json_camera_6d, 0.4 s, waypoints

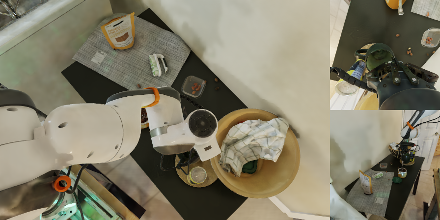R 110 95 1009, 5 18 98, 35 -93 16, 7. Camera 1104, 0 -30 -95
{"arm": {"position": [0.110, 0.095, 1.009], "rotation": [-0.937, -0.332, 0.109, 0.346, -0.925, 0.155], "gripper": 0.007}}

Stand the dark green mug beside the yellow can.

{"arm": {"position": [0.109, 0.099, 1.016], "rotation": [-0.941, -0.324, 0.097, 0.335, -0.931, 0.146], "gripper": 0.000}}
